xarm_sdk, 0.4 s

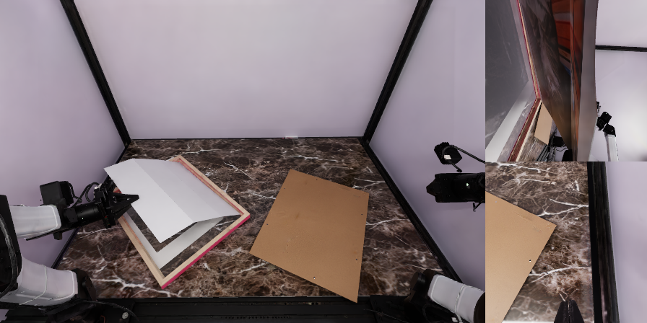R 235 -481 203, 63 1 -78, 0 -100 -1, 0. L 260 336 143, 50 -86 -12, 12 -7 99, 2. Camera -177 16 671, 75 1 -66, 0 -100 -1
right.set_servo_cartesian([234.7, -481.3, 202.8, -179.1, -39.1, -0.3])
right.set_gripper_position(0)
left.set_servo_cartesian([259.6, 336.3, 143.0, 96.7, 3.9, 30.7])
left.set_gripper_position(14)

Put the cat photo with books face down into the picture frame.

right.set_servo_cartesian([234.7, -481.1, 202.9, -179.2, -39.1, -0.3])
left.set_servo_cartesian([243.8, 347.9, 89.4, 101.5, 3.2, 31.1])
left.set_gripper_position(0)
